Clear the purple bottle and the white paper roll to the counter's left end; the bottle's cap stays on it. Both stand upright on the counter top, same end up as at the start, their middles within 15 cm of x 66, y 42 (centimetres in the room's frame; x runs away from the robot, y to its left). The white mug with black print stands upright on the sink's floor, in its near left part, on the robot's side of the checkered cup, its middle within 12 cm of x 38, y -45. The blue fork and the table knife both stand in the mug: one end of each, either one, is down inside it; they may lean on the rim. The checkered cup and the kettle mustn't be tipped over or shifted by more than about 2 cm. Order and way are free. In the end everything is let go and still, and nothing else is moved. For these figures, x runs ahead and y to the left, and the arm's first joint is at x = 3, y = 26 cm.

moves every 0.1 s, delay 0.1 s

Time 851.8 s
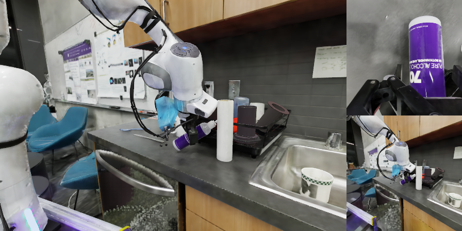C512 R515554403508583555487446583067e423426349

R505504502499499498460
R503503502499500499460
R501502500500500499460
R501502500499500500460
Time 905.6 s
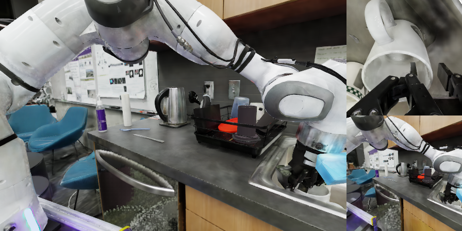C512 R581580350498597525400499494037e473468349

R482448503499499500540
R469456509498499500540
R457468515498499501533
R450478520497499501524
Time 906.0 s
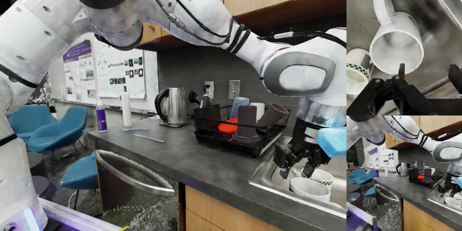C512 R578566351498597525400500493068e469460349

R449482520496499500516
R449484519495500499507
R450483518496500498500
R450482517496500498500
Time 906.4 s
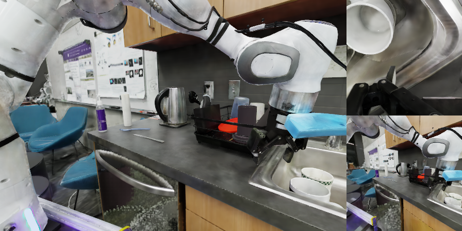C512 R565561358496598522400498491089e459449352

R450482517496499498500
R451482517496499498500
R452482517496499498500
R454482519497498498500
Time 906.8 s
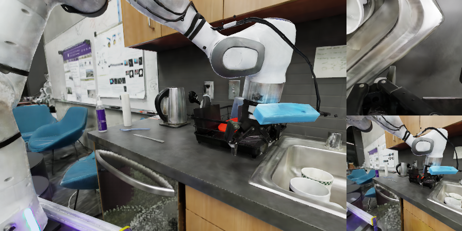C512 R552557364496598517401498488089e448439352

R455483520497497497500
R456483520497497497500
R457484521497496497500
R458484523497495497500
